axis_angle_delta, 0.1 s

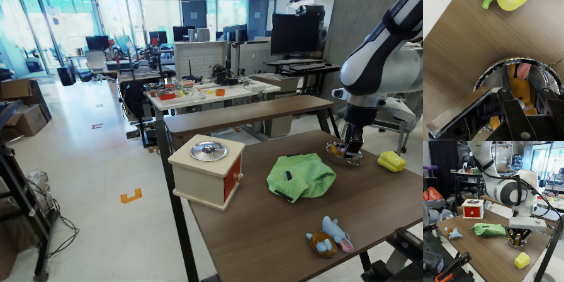R 634 -137 19, 0 0 -100, -67 75 0, 26. Camera 261 454 370, 84 -30 -46, -36 -93 -3

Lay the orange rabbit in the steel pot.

rotation: -0.73 0.42 0.54 0.1; gripper: 0.5
